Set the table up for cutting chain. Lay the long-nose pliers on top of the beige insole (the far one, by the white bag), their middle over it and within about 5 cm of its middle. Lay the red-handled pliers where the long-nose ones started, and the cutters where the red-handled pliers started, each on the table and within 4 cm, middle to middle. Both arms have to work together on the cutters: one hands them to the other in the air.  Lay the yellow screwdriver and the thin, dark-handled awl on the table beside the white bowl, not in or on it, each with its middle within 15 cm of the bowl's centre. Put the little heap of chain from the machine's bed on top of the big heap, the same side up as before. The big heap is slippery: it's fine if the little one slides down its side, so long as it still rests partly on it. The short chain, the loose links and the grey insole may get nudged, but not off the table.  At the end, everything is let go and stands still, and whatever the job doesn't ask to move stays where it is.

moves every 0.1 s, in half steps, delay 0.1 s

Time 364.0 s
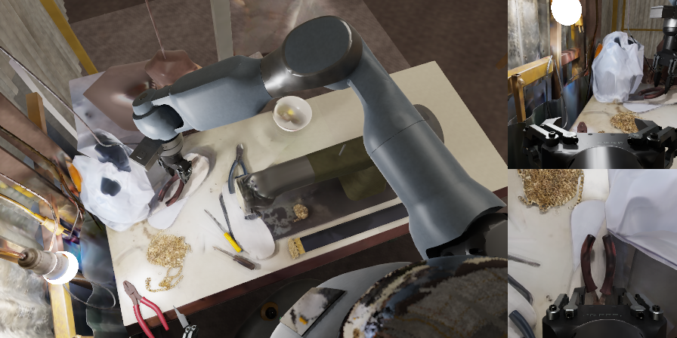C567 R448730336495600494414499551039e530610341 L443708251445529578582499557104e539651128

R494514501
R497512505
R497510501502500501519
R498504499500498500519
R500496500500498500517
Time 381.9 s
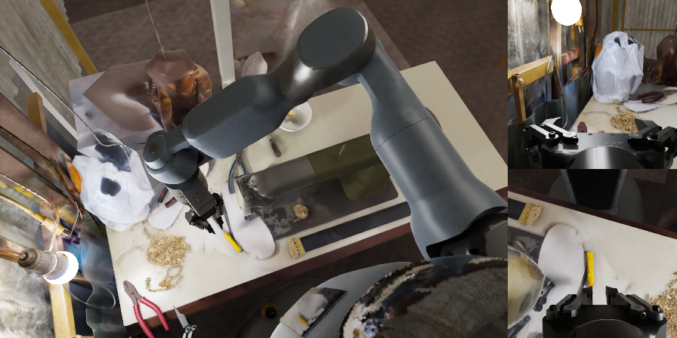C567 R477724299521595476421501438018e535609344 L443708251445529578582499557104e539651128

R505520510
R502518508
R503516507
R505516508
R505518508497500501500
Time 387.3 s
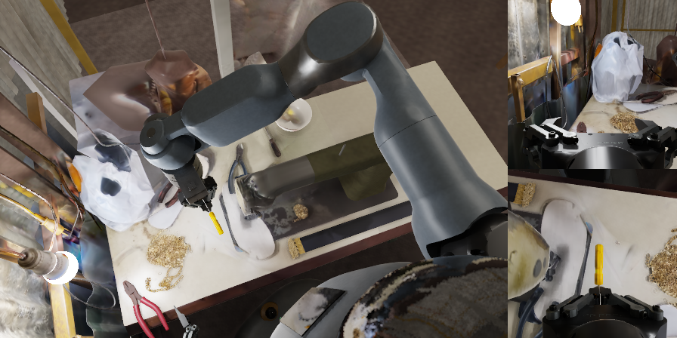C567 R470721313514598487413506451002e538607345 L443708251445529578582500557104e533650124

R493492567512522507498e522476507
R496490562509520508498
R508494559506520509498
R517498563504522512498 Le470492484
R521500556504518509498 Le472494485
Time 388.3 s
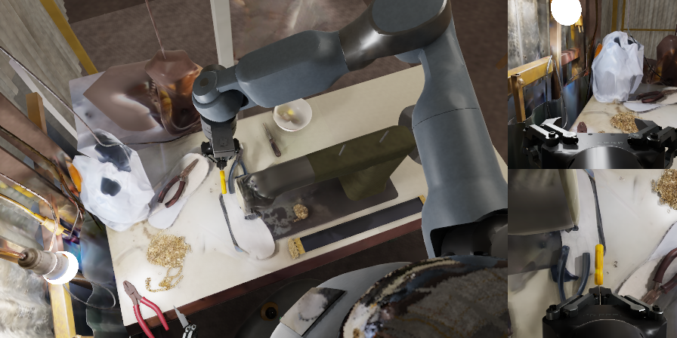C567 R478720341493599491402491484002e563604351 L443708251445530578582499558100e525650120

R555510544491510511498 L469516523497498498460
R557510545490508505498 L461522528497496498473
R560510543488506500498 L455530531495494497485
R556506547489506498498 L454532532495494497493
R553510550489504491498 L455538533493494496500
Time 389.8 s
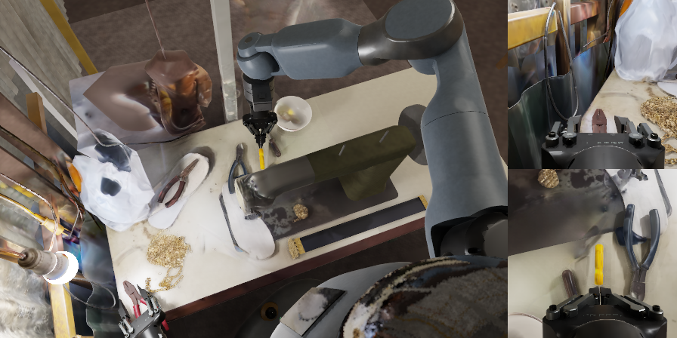C567 R504732363502596472400499490002e572612352 L423729265442547567576499565049e511680137

R500510500500498500524e503518499 Le484498492
R500504500500498500524e506516502
R499494502499500502520
R501488503500500500505
R501484503
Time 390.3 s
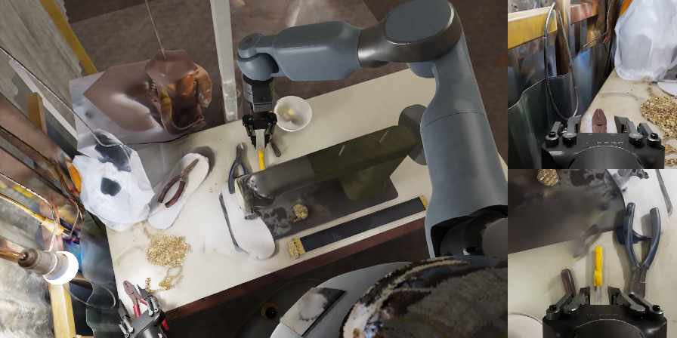C567 R504733363502596472401499490025e573614353 L423729265442547567576500565049e510680136

R498482499
R498484499
R498484499
R497484501
R499486502
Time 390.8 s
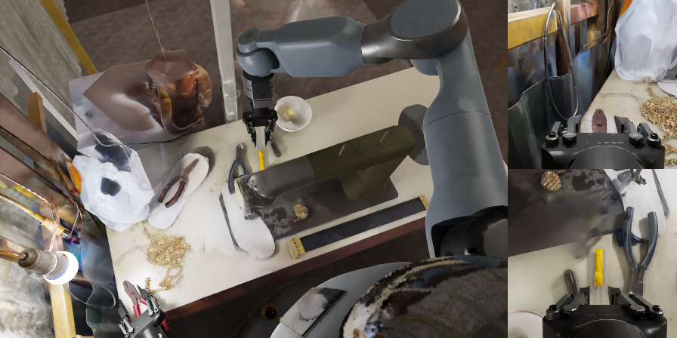C567 R504729363502596472401500489025e574612353 L423729265442547567576500565049e509679136

R497492501
hold
hold
hold
L497502505
L492504509
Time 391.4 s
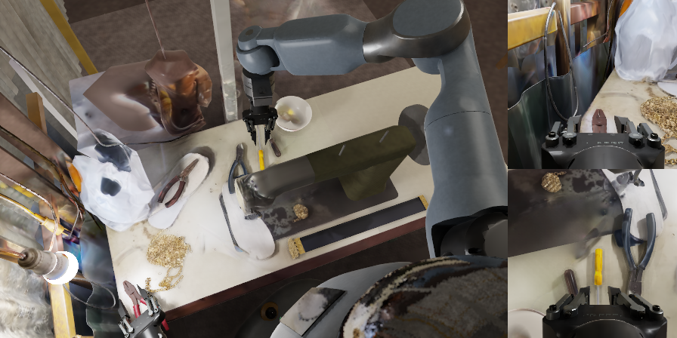C567 R504728363502596472401499490025e574612352 L422729266442547567576500565049e509680136

L493506507
L498512503
L500514500
L501516498
L501516498
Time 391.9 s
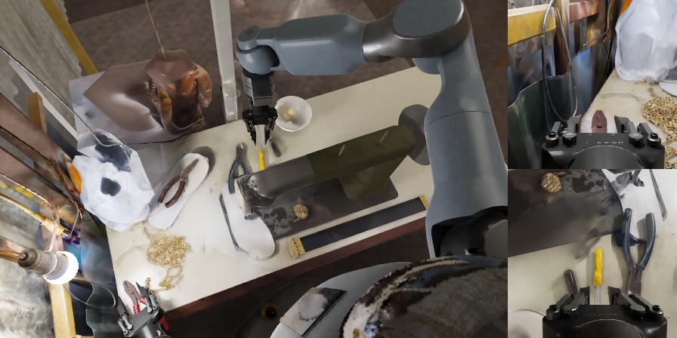C567 R504728363502596472401499490025e574612352 L421731267442546567576500565049e508681137

L501516498
L500512500
L502512501
L502512501
L501514498
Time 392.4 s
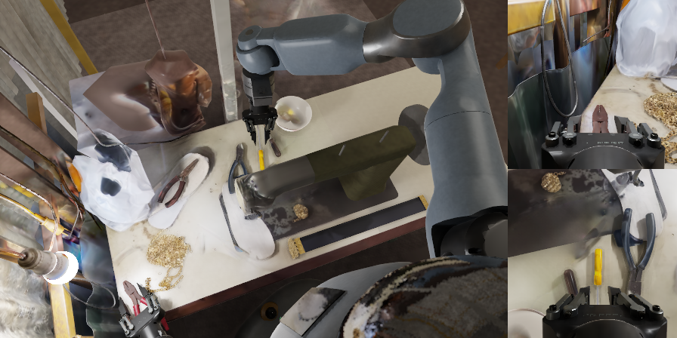C567 R504728363502596472401499490025e574612352 L421734267442546567576500566049e508681138

L500514500
L502516501
L500500500
L500500500500500500500
hold
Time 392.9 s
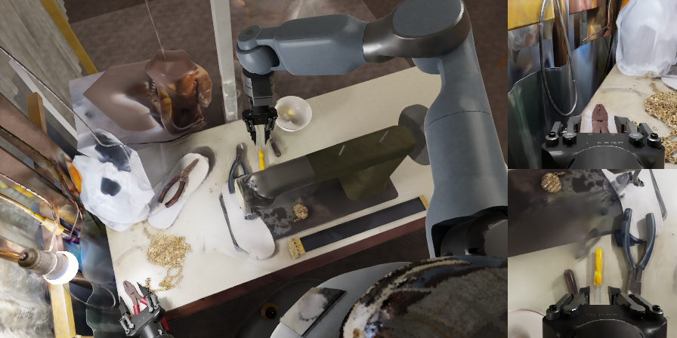C567 R504728363502596472401499490025e574612352 L421734267442546567576499566049e508682138

L501504498
L503504499500500500460
L501502498500500500460
L501502498500500500461
L501502498500500500472
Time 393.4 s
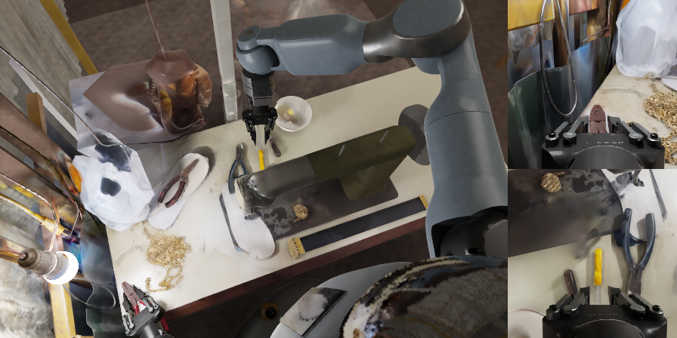C567 R504728363502596472401499490025e574612352 L421734267442545568575499566028e508682138

L500502500500500500472
L500502500498500499472
L500494500498502499490
L500486500500504500490
L500466500502506501490
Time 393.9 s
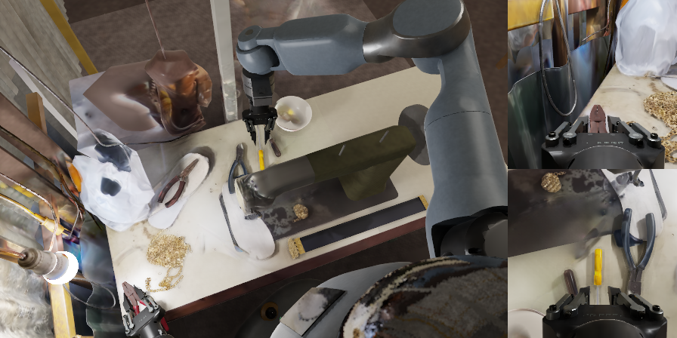C567 R504728363502596472401499490025e574612352 L421734267443546568576499565028e508682138

L497448501502506501490
L495456504
L497476505
L500490504
L500492504
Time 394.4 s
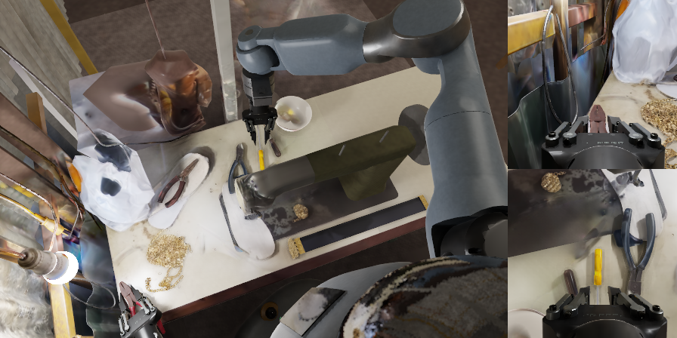C567 R504728363502596472401499490025e574612352 L421729267445546569578499563028e506680136

L500490504
L500490504
L498494503
L499496502
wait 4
L511490509500506500490
L520480517500510500490
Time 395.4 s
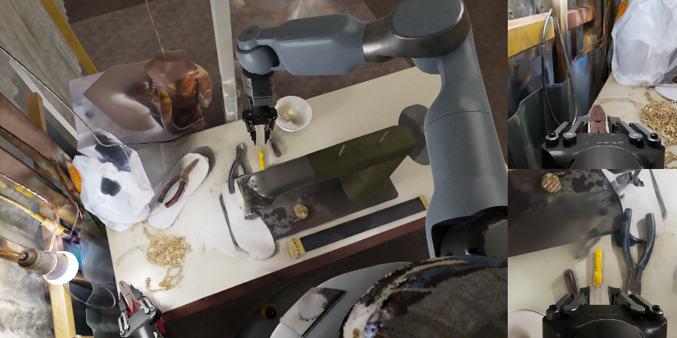C567 R504728363502596472401499490025e574612352 L421727268445546570578499562028e506680136

L538480533502520501490
L554484546502526501490
L543490537502520501490
L545492538502520501490
L554494541500524500490
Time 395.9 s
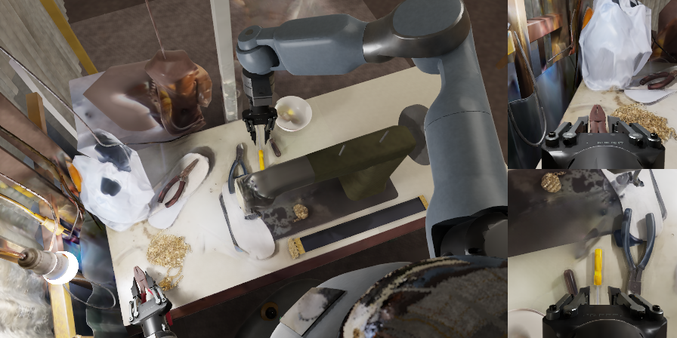C567 R504728363502596472401499490025e574612352 L431724276457545579588499548028e500679134

L556494542500524500490
L556496542499522502490
L560500543499522502490
L561500541500520500490
L561508538498518499490
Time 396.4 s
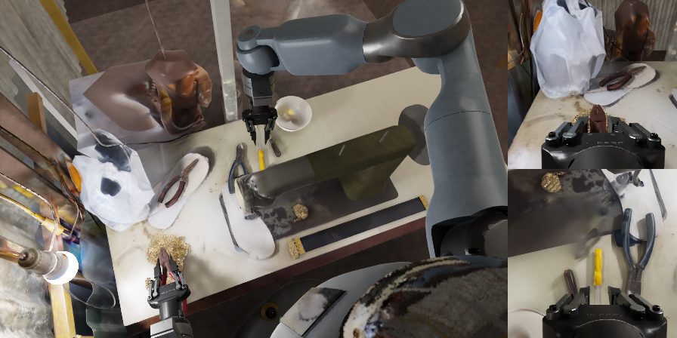C567 R504728363502596472401499490025e574612352 L447722288475544586596500528028e492681136

L562516537498518499490
L555516533498516499490
L548528525497514501490
L546538524497512501490
L531546515497506498490
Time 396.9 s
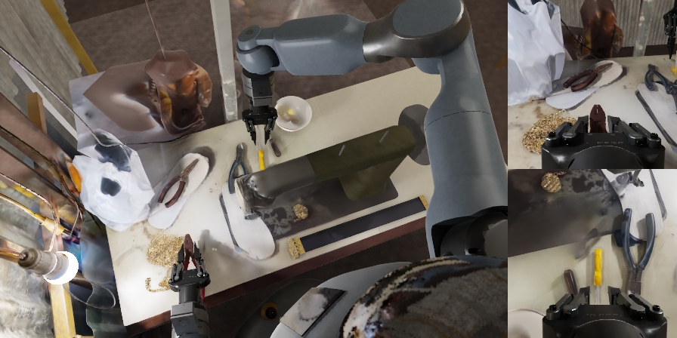C567 R504728363502596472401499490025e574612352 L460726295486545588599500516028e488684139

L516542508
L503532502
L503524499
R484496492509504501514 L500512500500502500517
R467490484519508503514 L502506501500502500517
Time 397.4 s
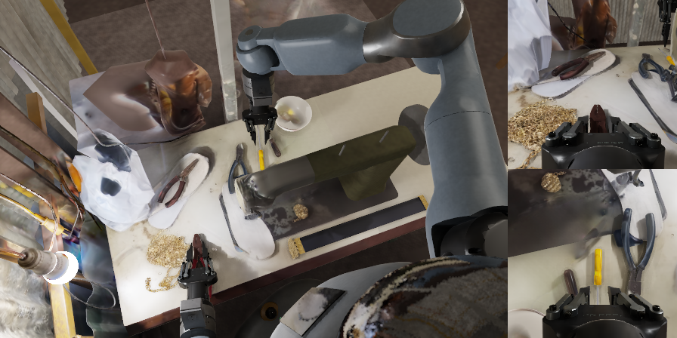C567 R503728363502597475400500492029e573611352 L463734296488546588599499514029e488685142

R452494472527508503510 L500496500500500500515
R445504467532510501500 L501494498498500499505
R445518463531508500500 L500478496500498500500
R452530463526506500500 L497464493503498502500
R478522479514502500500e477512499 L497448482506496502534
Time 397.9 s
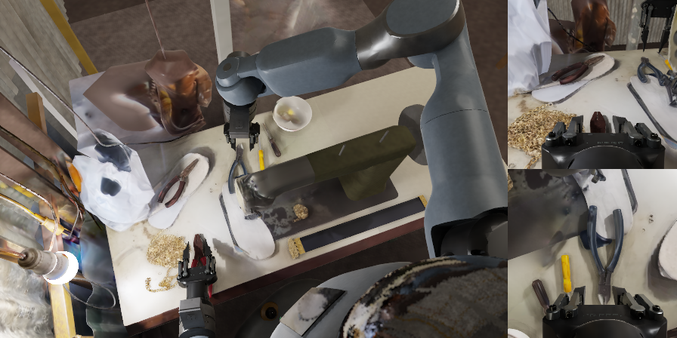C567 R490729358499600499400499501038e569608352 L463730297488545588599500514043e488685141

R498512489 L495442473506492502534
R502502504 L498460480504494500525
R502502504 L497470479503494499508
R502502504 L492474471501492498500
R502502504 L497472472503492499500
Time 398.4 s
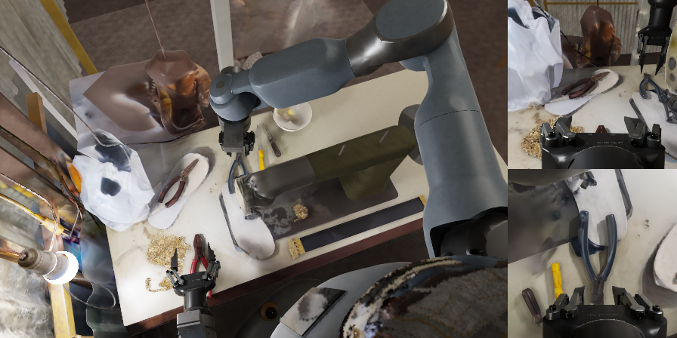C567 R488731355499600503400499500038e566610352 L461718291482541589598499520077e492680135

R502500504 L497478479502494501500
L499490487
L497494486500496500500
L496496483500494500500
L498496485
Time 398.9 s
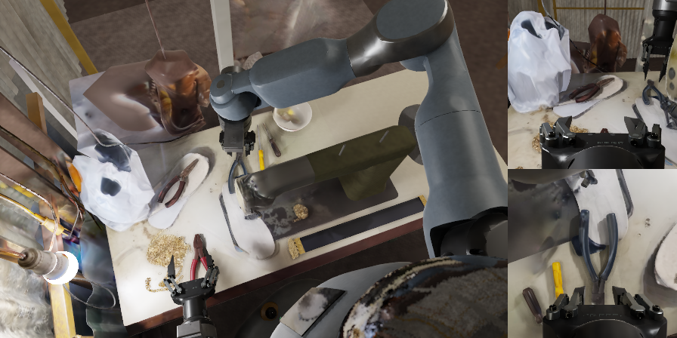C567 R488731356499600503400499501038e567610352 L461714287479540589597499523077e494676131

L497494486498496499500
L496494488
L497494486500496500500
L498498489
L500502493
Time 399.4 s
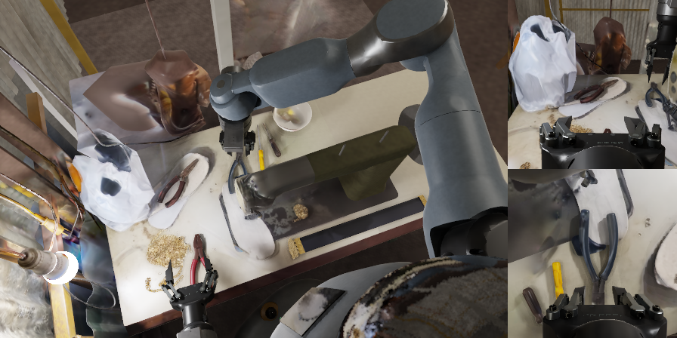C567 R488731356499600503400499501038e567610352 L460712285476540589596499526077e496674129

L498502496
L499504497
L499504497
L499504497
L499504497
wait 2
R500506500
R502512501
R501514498
R501514498
R499516497
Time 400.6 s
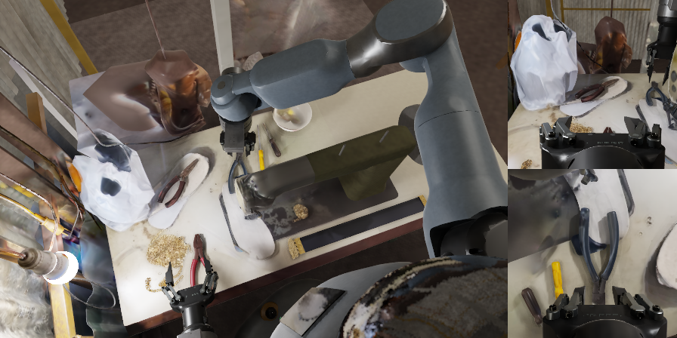C567 R489732356499600503400499501038e566611352 L460712284476540588596499527077e497673128

R499518497
R499518497
R501514498
R501510498
R499508497
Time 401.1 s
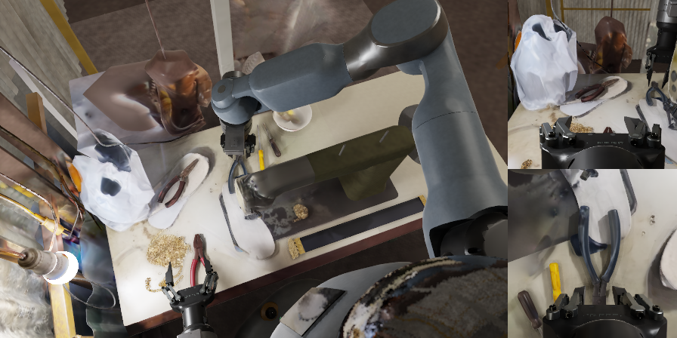C567 R489735356499600503400499501038e566612352 L460712284476540588596499527077e497673128

R499510497
R500510496
R499510497
R500500500
hold
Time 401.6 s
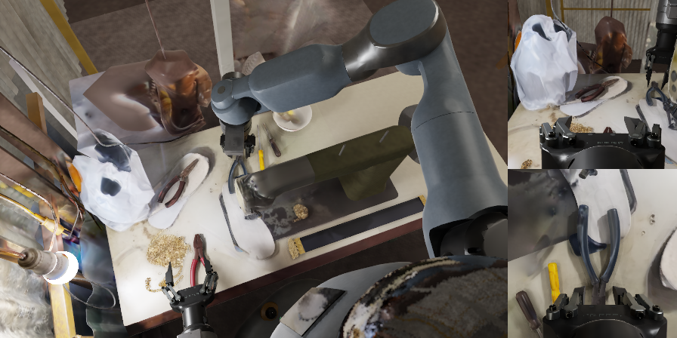C567 R488736357499600503400499501039e565612352 L460712284476540588596499527077e497673128

hold
hold
R501502498500500500460
R500502500500500500460
R498502499500500500472
R500500500500500500476
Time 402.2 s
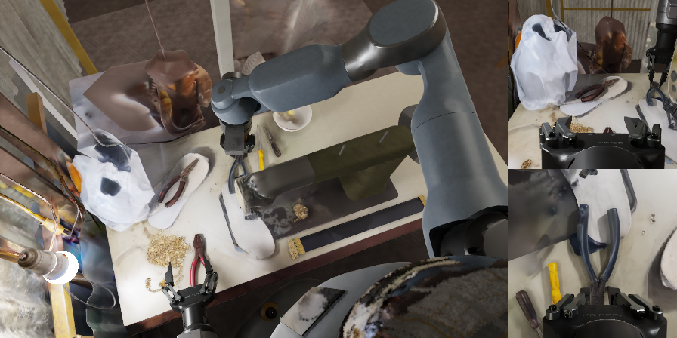C567 R488736357499600503400499501024e565612352 L460712284476540588596499527077e497673128

R500500500500500500476
R500500500500500500476
R500494500
R500486500
R498466499
R498450499
R494462498
R494484498
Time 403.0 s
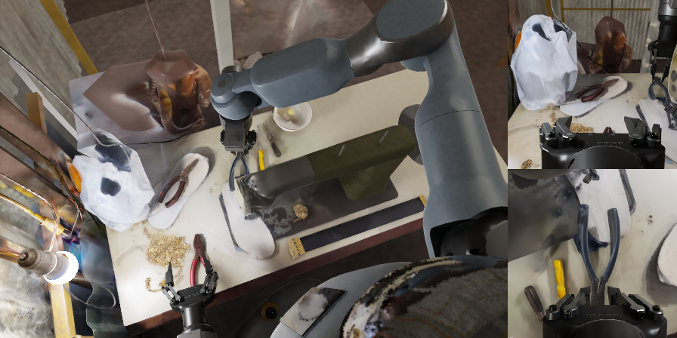C567 R489730357500600504400500501024e566610352 L460712284476540588596499527077e497673128

R498496496
R499498497
R499498497
R499498497
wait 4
R472484503
R447472509503500499490
R450476511
R454480502
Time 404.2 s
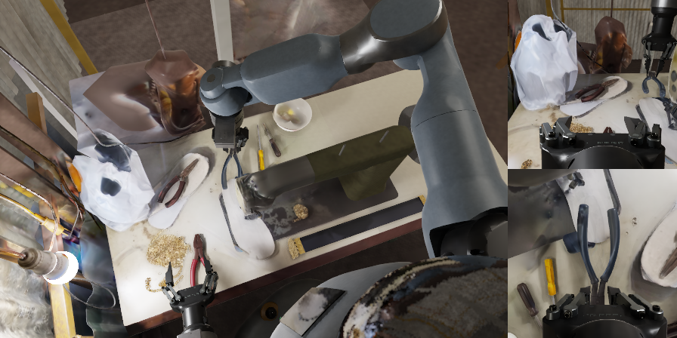C567 R483726357499600504400499501024e562608351 L460712284476540588596499527077e497673128

R445484494503500499490
R423478487503496502490
R454488494
R462492485502498501490
R452492472503496499490
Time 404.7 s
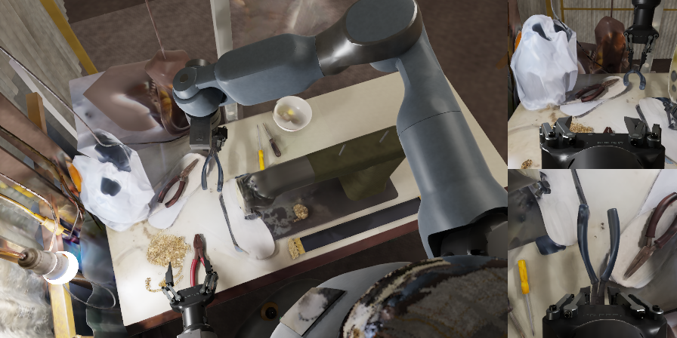C567 R471722355499600506400499499024e552608350 L460712284476540588596499527077e497673128

R434488458502494501490
R458492476
R470496472500496500490
R467498455500492500490
R453494435500488500490
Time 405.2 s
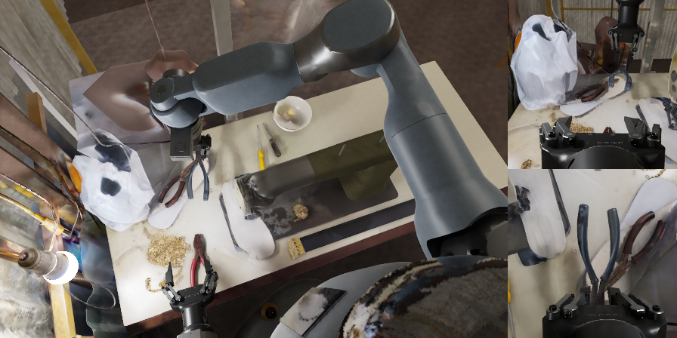C567 R460720346498600506400499495024e543608347 L460712284476540588596499527077e497673128

R472496459500492500490
R480498457500492500490
R485498445500490500490
R477496424498484499490
R485496453498490499490
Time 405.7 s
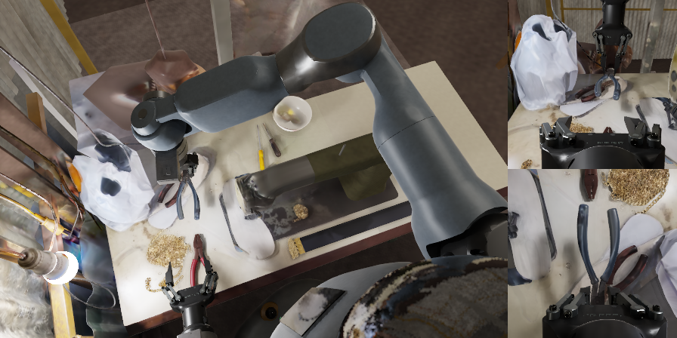C567 R453720331498600505401499484024e536608344 L460712284476540588596499527077e497673128

R491496454499492502490
R494498442500490500490
R493498422497486501490
R494498449500490500490
R499498457500494500490
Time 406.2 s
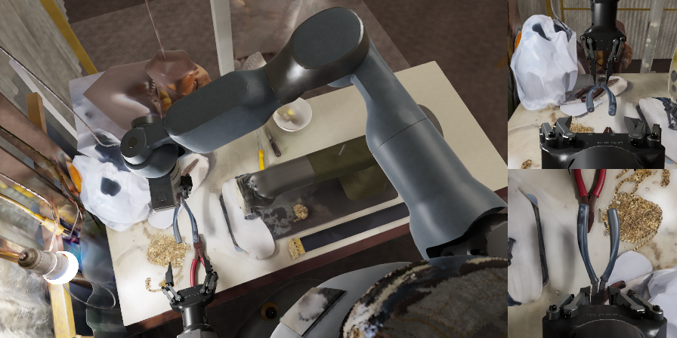C567 R452719318498600503403499477024e531607341 L460712284476540588596499527077e497673128

R500498451500494500490
R504498446500492500490e490510496
R503498454500494500490e494512498
R501500472
R502502478
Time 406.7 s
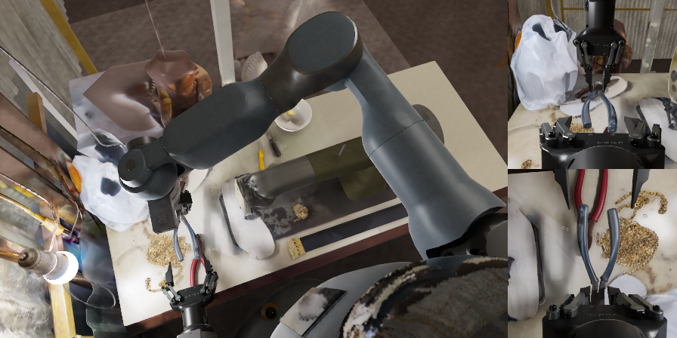C567 R453719308498600503404499473024e529608340 L460712284476540588596499527077e497673128

R503500481
R503500476500496500490
R501500479
R501500484
R501500484
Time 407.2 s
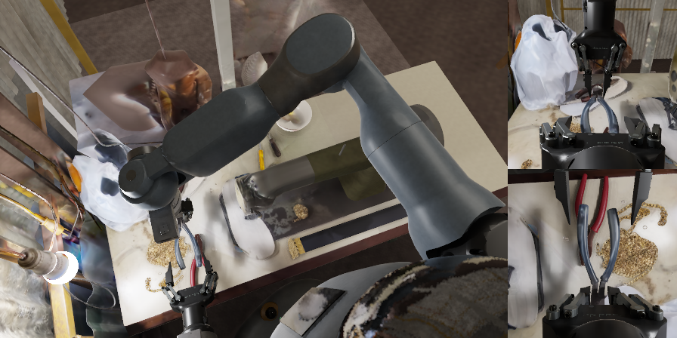C567 R454719303498600503404499472024e528609340 L460712284476540588596499527077e497673128

R502500482
R501500484
R499500490e502510501
R498502496e503510502
hold
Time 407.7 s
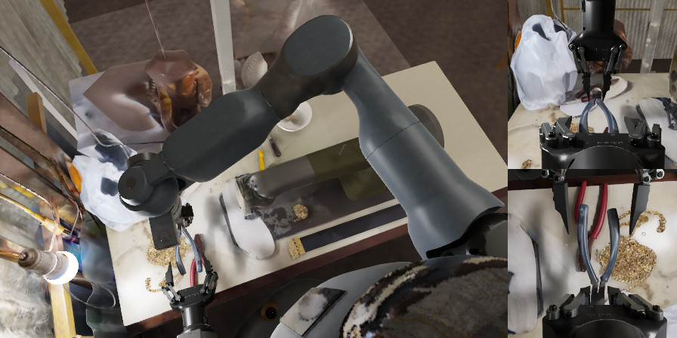C567 R454719300498600503404499471024e528609339 L460712284476540588596499527077e497673129

hold
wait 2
L496510510
L495518516
L495520518
L499516513
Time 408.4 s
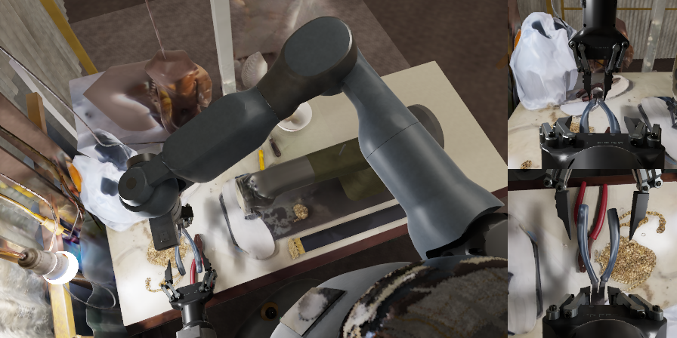C567 R454719300498600503404499471024e528610339 L459714286475540588596500527077e496675130

L499514509
L500514507
L500514507
L500514507
L501514506
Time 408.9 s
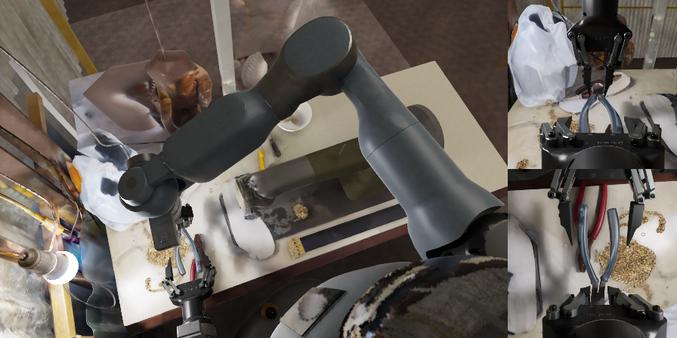C567 R454719300498600503404499471024e528610339 L458718287475540588596500527077e496677132

L501508503500500500460
L501502503500500500460
L501498503500500500460
L499498502500500500460
L499498502500500500460
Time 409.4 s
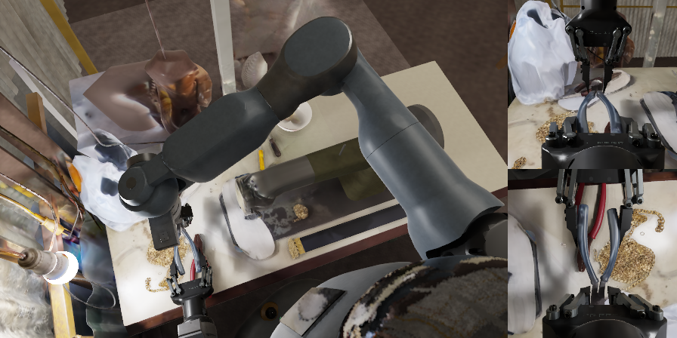C567 R453719300498600503404499471024e528610339 L458719288476540588596500527059e496678133

L499498502500500500460
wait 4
R501498498500500500520
R501498498500500500520
R501494498500500500518
R497490501499500502506
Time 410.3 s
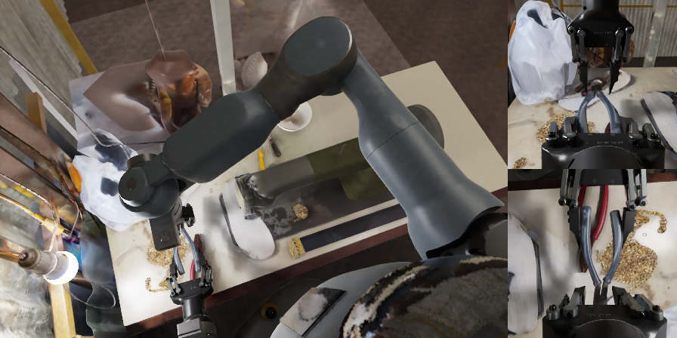C567 R454719300499600503404500471042e528609340 L458719288476540588596500527059e496678133

R497472501
R497458501
R493468500
R494488501
hold
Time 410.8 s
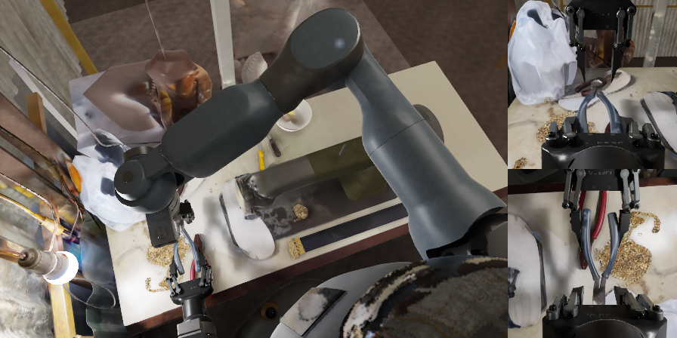C567 R454713300498600503404499471043e529607340 L458719288476540588596500527059e496678133

hold
R514504485499496502510 L484504480500492500490
R530508472499492502510 L468508461500484500490
R548516462498488499507 L460512447500482500490
R554520459498484499500 L460510447500482500490
R553522460500486500500 L462510448498484499490
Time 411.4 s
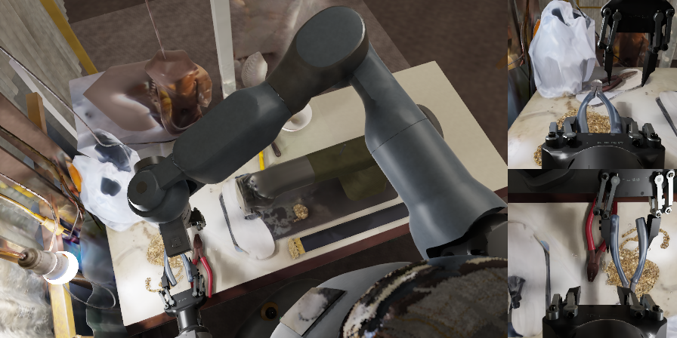C567 R461715295498600502406499465053e531607341 L452720280466540585593500537059e500674130

R556522460500484500500 L465510447498484499490
R561522460499482502500 L463510446500482500490
R562524461499482502500 L464512444500482500490
R566522466499480502500 L467518444498484499490
R569520473501478503500 L467522444498484499490
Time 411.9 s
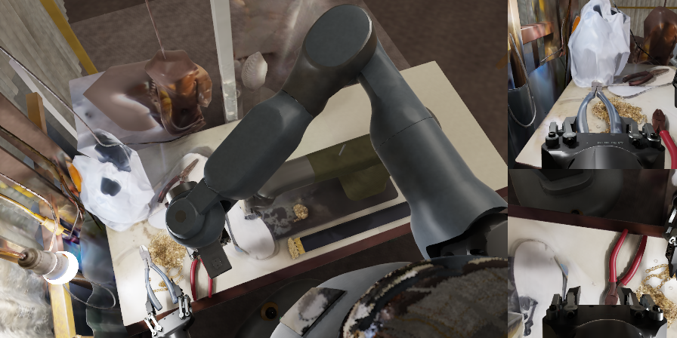C567 R475720286497600501412497452053e535608344 L442722267454540580587500550059e507668125

R569520477501480503500 L470522446498484499490
R570516490502480504500 L475528453498488499490
R571512504503478507500 L480532461500490500490
R566510508503480507500 L484530466498492499490
R566508516503488507500 L491530477
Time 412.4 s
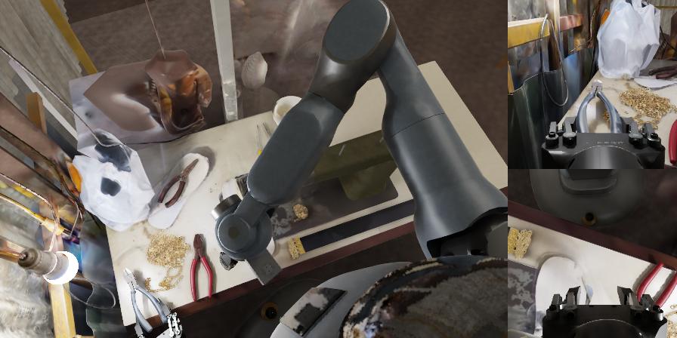C567 R493725284492600502424495435053e546607347 L435728256445540574580500560059e512664124

R564506526502494508500 L494526487e512506507
R567504533502498508500 L497526493500498500490e511510509
R565504536504506509500 L496520495
R564504538505514508500 L499516497
R565504536503518507500 L501514498
